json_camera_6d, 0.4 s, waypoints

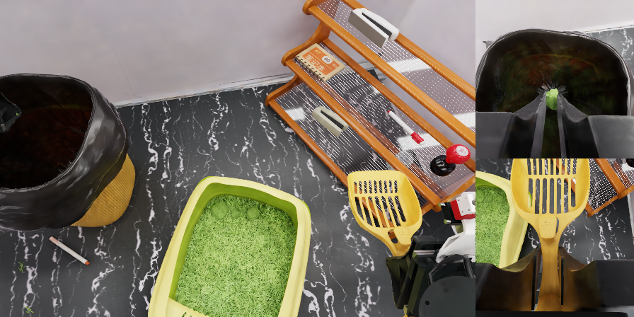R 232 143 424, -1 -38 92, 100 -1 0, 24. L -376 -82 497, -1 -47 88, 100 -3 -1, 15. Camera 743, -1 -45 -89
{"right": {"position": [0.232, 0.143, 0.424], "rotation": [-0.013, -0.923, -0.384, 1.000, -0.014, 0.001], "gripper": 0.024}, "left": {"position": [-0.376, -0.082, 0.497], "rotation": [-0.027, -0.881, -0.472, 1.000, -0.028, -0.007], "gripper": 0.015}}

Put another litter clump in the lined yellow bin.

{"right": {"position": [0.232, 0.143, 0.424], "rotation": [-0.011, -0.923, -0.385, 1.000, -0.013, 0.001], "gripper": 0.000}, "left": {"position": [-0.374, -0.051, 0.578], "rotation": [-0.019, -0.954, -0.299, 1.000, -0.018, -0.005], "gripper": 0.054}}
